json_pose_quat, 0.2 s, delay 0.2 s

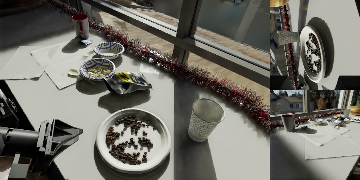R 132 -253 73, 76 -45 -48, -44 19 -88, 26. Camera 58 -543 476, 51 53 -67, 74 -67 3
{"arm": {"position": [0.132, -0.253, 0.073], "rotation": [0.239, -0.450, 0.733, -0.450], "gripper": 0.026}}

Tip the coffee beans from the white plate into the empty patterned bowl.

{"arm": {"position": [0.133, -0.249, 0.062], "rotation": [0.248, -0.445, 0.741, -0.438]}}
